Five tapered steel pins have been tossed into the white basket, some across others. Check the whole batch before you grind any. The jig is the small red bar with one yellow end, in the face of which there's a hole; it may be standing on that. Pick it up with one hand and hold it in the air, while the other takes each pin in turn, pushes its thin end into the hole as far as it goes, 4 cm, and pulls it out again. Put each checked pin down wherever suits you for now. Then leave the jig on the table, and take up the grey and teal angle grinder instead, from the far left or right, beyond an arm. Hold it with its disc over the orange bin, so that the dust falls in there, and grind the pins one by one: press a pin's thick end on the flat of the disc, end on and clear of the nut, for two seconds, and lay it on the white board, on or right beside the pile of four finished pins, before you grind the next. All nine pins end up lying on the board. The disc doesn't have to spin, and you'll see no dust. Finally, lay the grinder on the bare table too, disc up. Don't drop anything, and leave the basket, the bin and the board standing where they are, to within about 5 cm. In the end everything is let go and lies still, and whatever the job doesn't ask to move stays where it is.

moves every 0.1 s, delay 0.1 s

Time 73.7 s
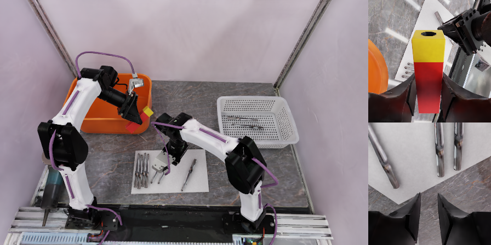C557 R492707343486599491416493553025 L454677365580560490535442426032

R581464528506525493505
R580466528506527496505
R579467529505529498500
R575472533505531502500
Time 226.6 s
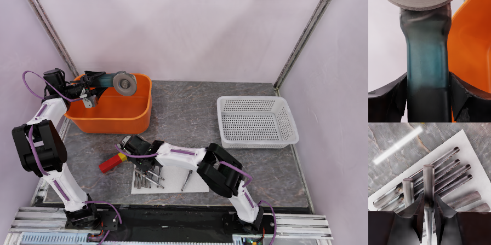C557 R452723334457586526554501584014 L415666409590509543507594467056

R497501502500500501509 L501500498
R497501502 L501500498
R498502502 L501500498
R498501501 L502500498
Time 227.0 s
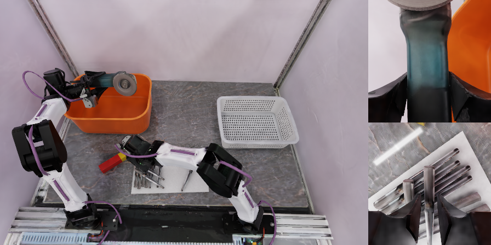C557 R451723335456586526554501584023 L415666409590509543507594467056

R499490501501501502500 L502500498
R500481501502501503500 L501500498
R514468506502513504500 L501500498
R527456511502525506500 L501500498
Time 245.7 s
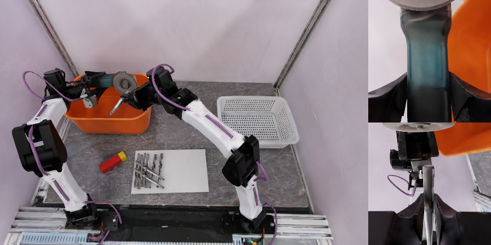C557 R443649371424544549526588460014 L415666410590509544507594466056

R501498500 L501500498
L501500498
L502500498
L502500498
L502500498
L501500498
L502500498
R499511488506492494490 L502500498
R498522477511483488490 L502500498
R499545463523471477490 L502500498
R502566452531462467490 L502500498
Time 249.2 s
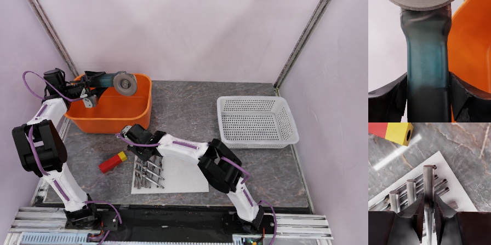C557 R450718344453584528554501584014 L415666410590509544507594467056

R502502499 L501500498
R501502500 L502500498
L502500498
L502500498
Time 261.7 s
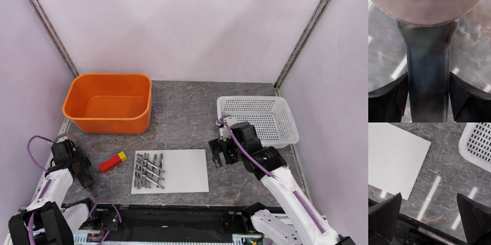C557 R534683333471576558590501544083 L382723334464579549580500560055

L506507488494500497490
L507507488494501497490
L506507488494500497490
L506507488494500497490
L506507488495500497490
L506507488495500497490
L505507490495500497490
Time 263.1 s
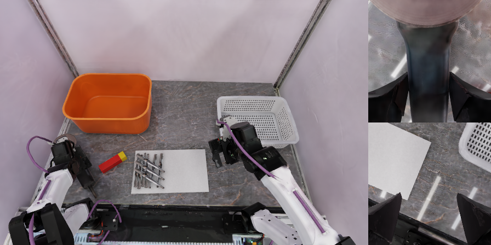C557 R534683333471576558590501544084 L382723333464580548580500560055

L503506494497501498490
L503505494497501498490
L503505494497501499490
L503505494497501499490
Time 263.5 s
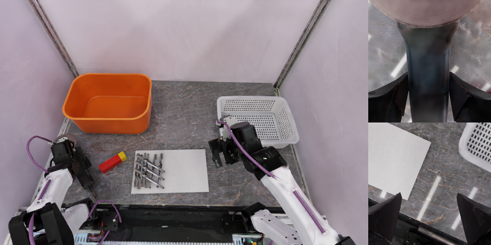C557 R534683333471576558590501544084 L383723333465580548580499560055

L503505494497501499490
L503505494497500499490
L503505494497500499490
L503505494497500499490
L502505494497500499490
L502505494497500499517
L502505494497500499517
L503505494497500499516
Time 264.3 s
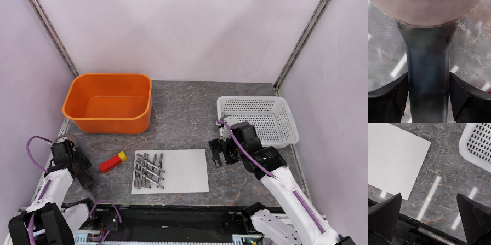C557 R534683333471576558590501544084 L384725330467583544580500560062

L493492513507500504500
L500500500500500500500
L500500500
hold
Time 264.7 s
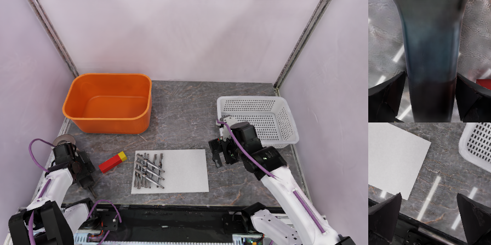C557 R534683333471576558590501544084 L386727326471588537580501560071

L498500501
L497499503
L496499503
L496499503
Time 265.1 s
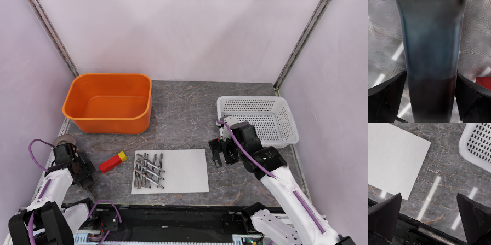C557 R534683333471576558590501544084 L387727325472589537580501560071

L496499503
L496499503
L496495504501500502513
L496491504501500502513
L496483504502500502509
L495475508504500503500
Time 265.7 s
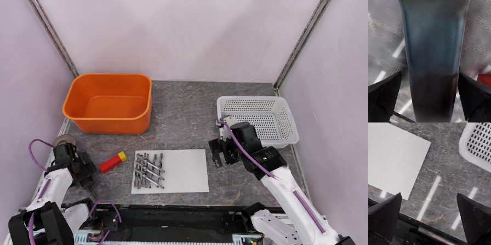C557 R534683333471576558590501544084 L388727323473590533580501560083

L492461512506501504500
L488448521510501506500
L483431532515501508500
L482423535517500509500
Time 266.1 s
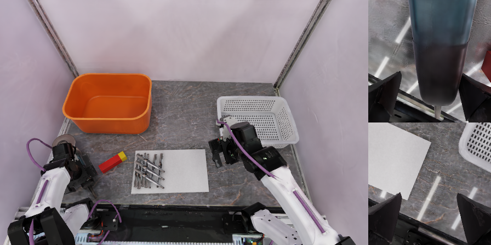C557 R534683333471576558590501544084 L391723317478595524580504559083

L483422532516500509500
L484424528515500509500
L485434525514500508500
L486442525514500508500
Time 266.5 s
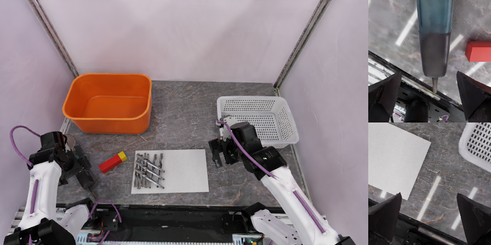C557 R534683333471576558590501544084 L390705319477594526581503559083

L486458525514500508500
L485469527514500508500
L484476529515500509500
L483476532516500509500
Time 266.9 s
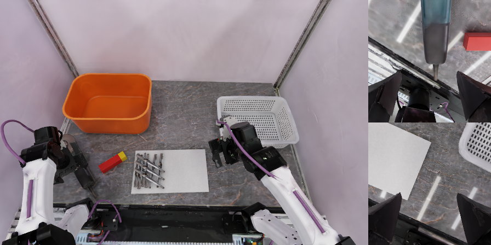C557 R534683333471576558590501544084 L391698317478595523581504559083

L482475535518500510500
L481475536519500510500
L482477535518500510500
L484482532516500508500
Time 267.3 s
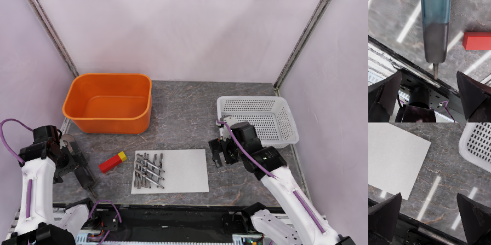C557 R534683333471576558590501544084 L390696319477594526581503559083

L486486527514500507500
L488489523512499506500
L490492519510499505500
L492494515507499504500
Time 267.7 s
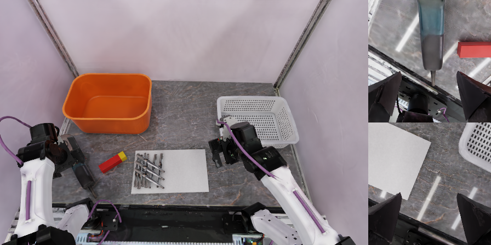C557 R534683333471576558590501544084 L388694322475591532581502559083

L494496511505499503500
L496498507503499502500
L498500503
hold
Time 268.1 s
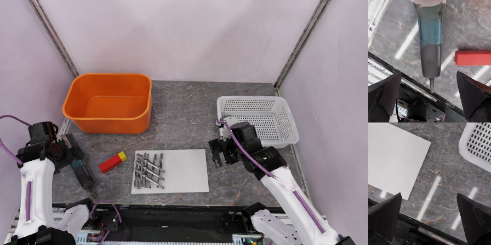C557 R534683333471576558590501544084 L387692326472588537581501559083

hold
L501502498
L501502498
L501502498
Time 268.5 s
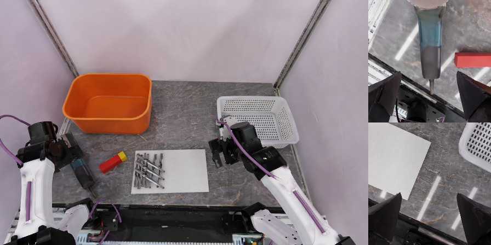C557 R534683333471576558590501544084 L386692326471588538581501559083

L501502498
L501502498
L501502498
L501502498
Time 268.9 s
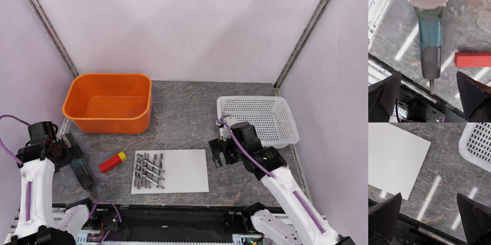C557 R534683333471576558590501544084 L386692326471588538581501559083

L501502498
L501502498
L501502498
L501502498
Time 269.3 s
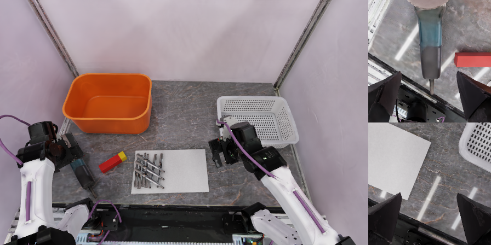C557 R534683333471576558590501544084 L386692326471588538581501559083

L501502498
L501502498
L501502498
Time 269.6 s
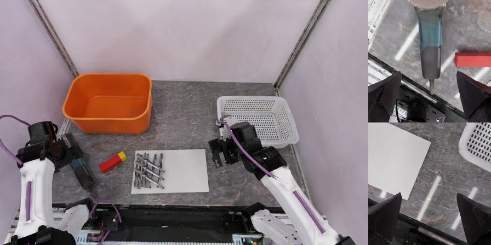C557 R534683333471576558590501544084 L386692326471588538581501559083

L501502499
L501501499
done
